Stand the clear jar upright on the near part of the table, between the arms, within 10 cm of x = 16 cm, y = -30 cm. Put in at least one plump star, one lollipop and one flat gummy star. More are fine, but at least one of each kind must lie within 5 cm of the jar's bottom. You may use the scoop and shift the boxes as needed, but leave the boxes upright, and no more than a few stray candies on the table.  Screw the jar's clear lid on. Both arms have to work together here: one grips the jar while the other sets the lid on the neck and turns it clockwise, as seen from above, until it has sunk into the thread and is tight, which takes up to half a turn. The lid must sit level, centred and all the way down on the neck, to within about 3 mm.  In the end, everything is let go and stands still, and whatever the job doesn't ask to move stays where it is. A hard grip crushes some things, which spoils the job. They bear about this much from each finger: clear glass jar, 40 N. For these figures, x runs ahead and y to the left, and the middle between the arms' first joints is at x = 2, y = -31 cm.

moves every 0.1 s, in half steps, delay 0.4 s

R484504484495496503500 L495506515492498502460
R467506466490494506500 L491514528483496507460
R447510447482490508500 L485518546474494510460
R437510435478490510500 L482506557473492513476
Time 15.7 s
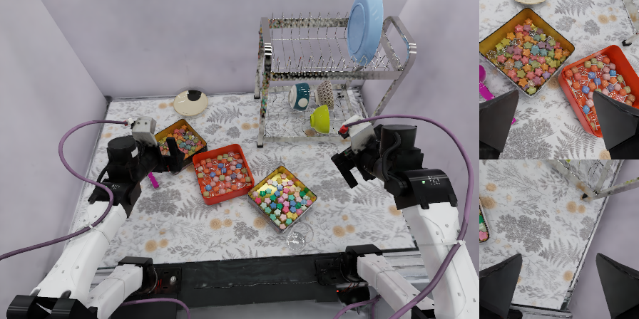C559 R583650346496568574580458543091 L445660360524543587597482483092

R441504430479492512500 L477496557476492514480
R445500428479496512500 L478502554476492514491
R447500427478496510500 L476510551471494514500
R446502425475496509500 L475514549469492513500
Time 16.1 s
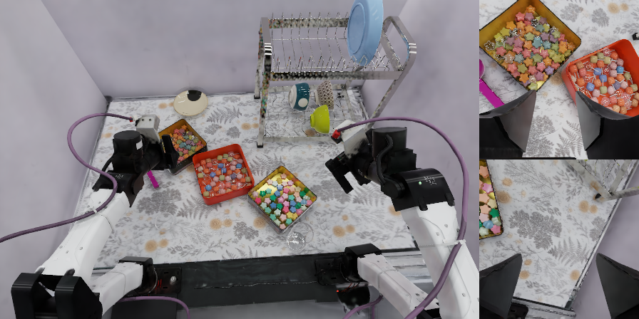C559 R576653342490573568577463551091 L444665364521553582598482487045

R446504425474496508500 L473512550469492513500
R447504424474498508500 L471512546467490514500
R447504427474498508500 L470514545466490513500
R446508430473498506500 L468516544465490511500
